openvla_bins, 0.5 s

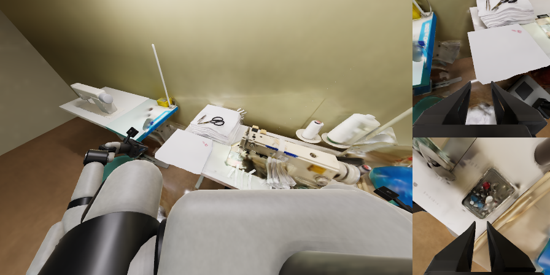R 711 332 487, -7 46 88, 96 -23 19, 22. L -361 55 668, 45 3 89, 79 45 -42, 39. Base. Camera 669, -2 -68 -74

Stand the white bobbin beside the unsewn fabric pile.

128 128 128 128 128 128 64 128 128 128 128 128 128 112 126 122 137
